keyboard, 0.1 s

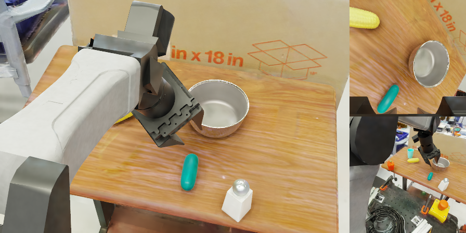R 23 542 422, 27 85 44, 77 -47 44, 34. Camera 639, 0 77 64, 100 0 0

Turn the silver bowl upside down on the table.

> d1 r2 w4 k3 q2 l2 x1
